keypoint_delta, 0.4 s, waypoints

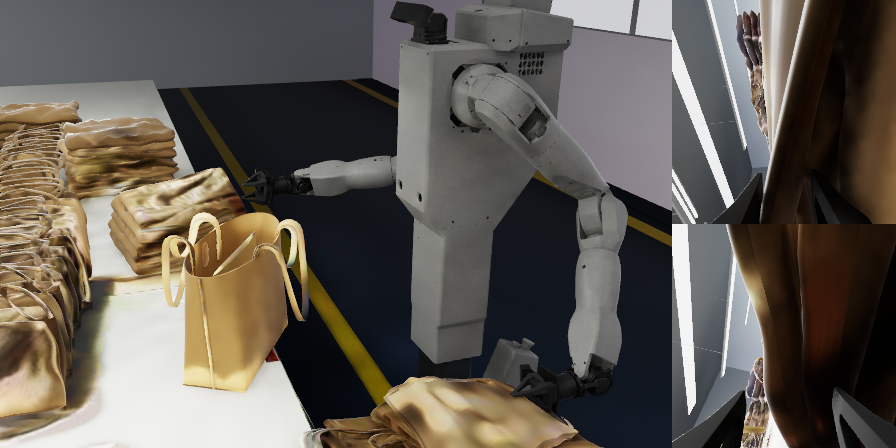R -302 734 2327, -87 -1 -49, -14 96 24, 54. L 402 933 1407, -93 4 -36, 7 99 -7, 30. Camera 909, 0 34 94, 100 0 0

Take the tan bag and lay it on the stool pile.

R465497480500497499498505503 L536483512508530503497523499
